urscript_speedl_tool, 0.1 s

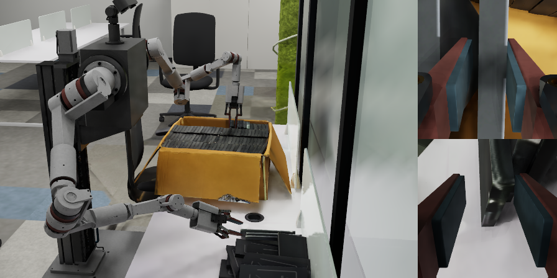R 98 850 1444, 76 51 41, -10 72 -69, 31. L 112 728 2172, -7 95 -30, -100 -5 6, 19. Camera 919, 0 34 94, 100 0 0

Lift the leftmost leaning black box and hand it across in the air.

speedl(in_tool([0.007, 0.008, 0.061, 0.14, -0.06, -0.07]), a=5) # right
rq_move(156) # right
speedl(in_tool([0.000, 0.000, 0.000, 0.00, 0.00, 0.00]), a=5) # left
rq_move(194) # left
